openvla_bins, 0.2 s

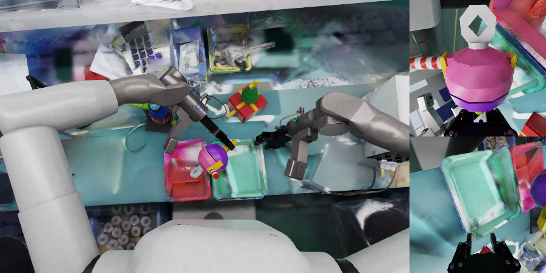R 197 28 752, -42 31 85, -89 -32 -32, 37. L 78 27 698, 65 63 43, -30 -30 90, 20. Camera 855, -4 -27 -96

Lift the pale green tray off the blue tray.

128 133 127 130 134 114 131 126 125 129 120 121 118 0
